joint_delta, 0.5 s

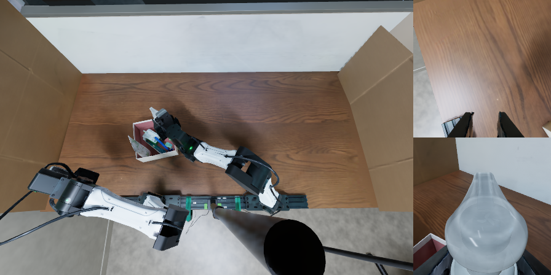R joints 59 121 77 32 15 4, 361 243 200, 72 66 -20, 67 -74 -2, 42. L joints 69 54 65 -66 0 0, 79 470 267, 19 53 -83, 94 -33 0, 19. Camera 28 31 907, 32 0 -95, -1 -100 0

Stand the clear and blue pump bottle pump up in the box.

R472538467541401469458 L500500500500500500501
